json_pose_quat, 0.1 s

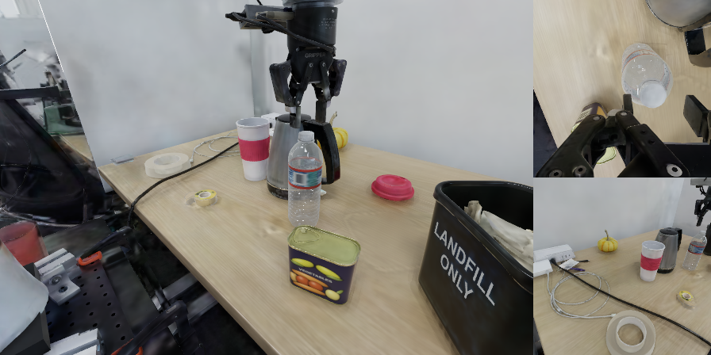R 490 -118 218, 0 0 -100, 98 -19 0, 54. Camera 133 -412 336, 59 68 -45, 74 -67 -3
{"arm": {"position": [0.490, -0.118, 0.218], "rotation": [0.001, -0.770, -0.638, 0.000], "gripper": 0.054}}

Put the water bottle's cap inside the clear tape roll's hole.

{"arm": {"position": [0.489, -0.117, 0.209], "rotation": [0.001, -0.769, -0.639, -0.001]}}
